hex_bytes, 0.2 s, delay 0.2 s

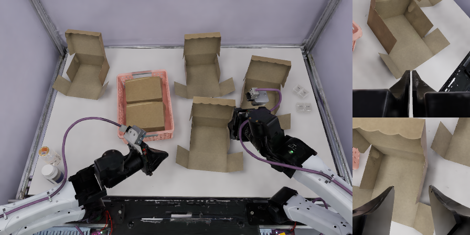R 182 763 418, -22 50 84, 97 16 16, 46. L -56 795 329, 76 20 62, 64 -43 -64, 2. Camera 956, -2 87 50, 100 2 0

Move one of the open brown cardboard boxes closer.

7577E182178E8097E37A27658597FA81978C884F7E
